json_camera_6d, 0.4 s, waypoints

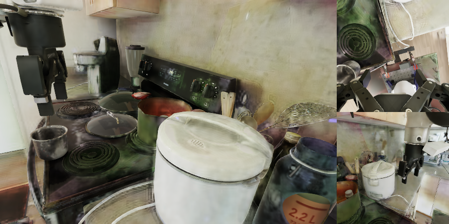R -229 -11 355, -4 93 38, 26 38 -89, 88. Camera 392, 8 -92 -39
{"arm": {"position": [-0.229, -0.011, 0.355], "rotation": [0.966, -0.059, 0.252, 0.255, 0.375, -0.891], "gripper": 0.088}}

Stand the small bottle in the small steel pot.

{"arm": {"position": [-0.203, -0.016, 0.389], "rotation": [0.911, -0.104, 0.399, 0.408, 0.366, -0.836], "gripper": 0.064}}
